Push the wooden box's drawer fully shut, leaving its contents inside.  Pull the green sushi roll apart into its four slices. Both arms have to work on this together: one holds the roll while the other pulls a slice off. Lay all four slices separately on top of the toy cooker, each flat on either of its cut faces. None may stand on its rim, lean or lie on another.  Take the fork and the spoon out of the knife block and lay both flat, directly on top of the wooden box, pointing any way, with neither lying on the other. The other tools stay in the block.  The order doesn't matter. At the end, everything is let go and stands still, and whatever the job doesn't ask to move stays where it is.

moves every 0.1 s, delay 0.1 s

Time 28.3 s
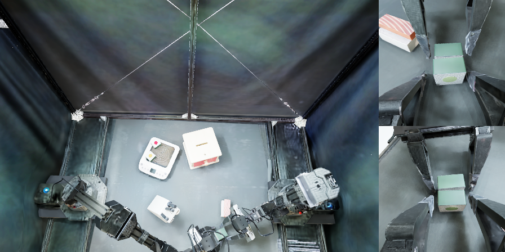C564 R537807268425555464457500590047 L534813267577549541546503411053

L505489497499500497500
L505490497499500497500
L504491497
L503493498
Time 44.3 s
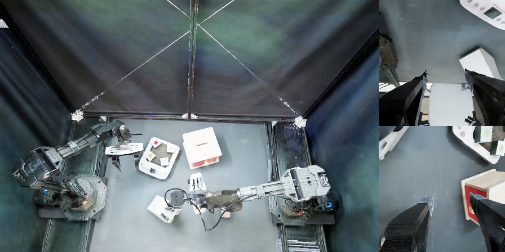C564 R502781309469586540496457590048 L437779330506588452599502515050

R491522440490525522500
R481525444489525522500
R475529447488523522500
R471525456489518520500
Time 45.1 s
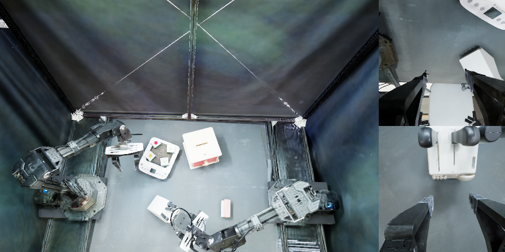C564 R490789278448575540558496581048 L437779330506588452599502515050

R493510493
R496510496
R497510497
R498510497
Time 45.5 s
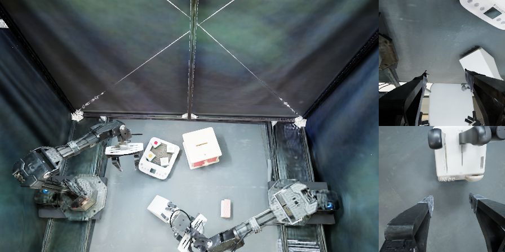C564 R488789276446574541559499580048 L437779330506588452599502515050

R498510496
R498507497
R499505499
R499502500
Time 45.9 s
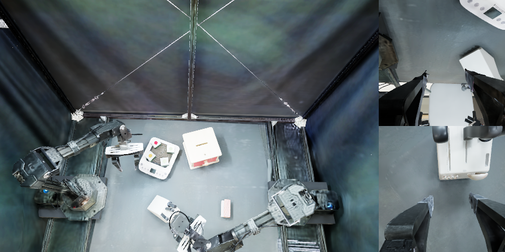C564 R488791276447574541559498581048 L437779330506588452599502515050

hold
hold
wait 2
R495505504500500500482
R490510508500500500482
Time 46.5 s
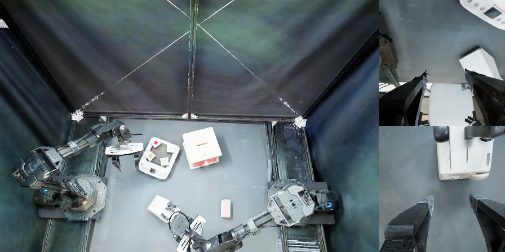C564 R487792275447574541559498581045 L437779330506588452599502515050

R486511512500500500489
R484509515
R486505514
R488503512
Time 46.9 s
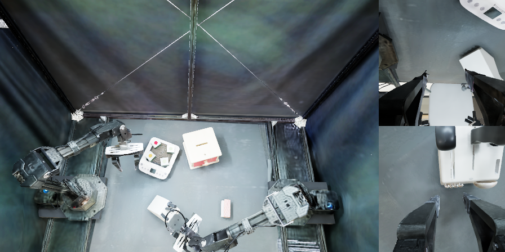C564 R483795278447574541559498581031 L437779330506588452599502515050

R492501508
R496500505
R498499504
R498499504
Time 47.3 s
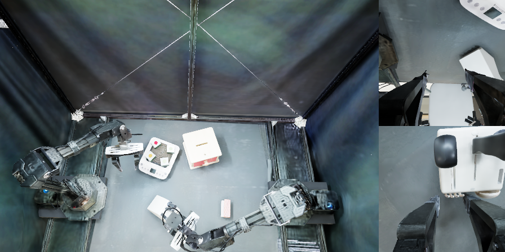C564 R481796279447574541559498581031 L437779330506588452599502515050

R498499504
R498499504
R499500504
R500500502
hold
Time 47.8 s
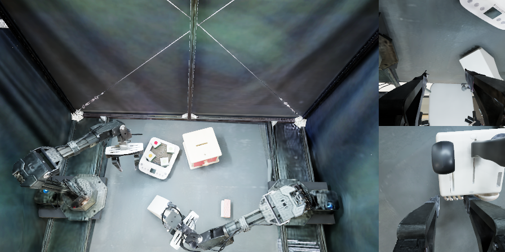C564 R481796280447574541559498580031 L437779330506588452599502515050

hold
hold
R500499500500500500478
R500499500500500500478
R500499500500500500487
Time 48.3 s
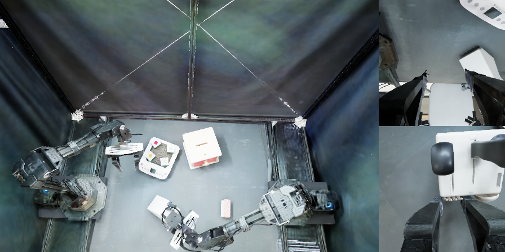C564 R481796280447574541559498581021 L437779330506588452599502515050

R500499500500500500489
R500499500500500500489
R500500500500500500489
R504495497
R507489494
R512481491
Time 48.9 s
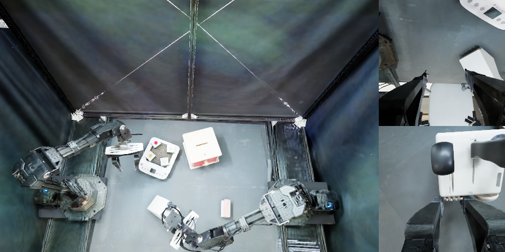C564 R481796281447574541559497580021 L437779330506588452599502515050

R516474487
R522468485
R526465484
R533465480
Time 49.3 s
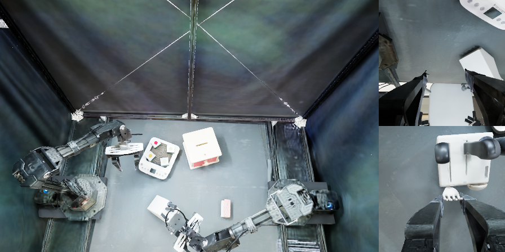C564 R486787277447574541560498580021 L437779330506588452599502515050

R538469477
R538477482502504499490
R536485491504508498490
R537490519509515498490
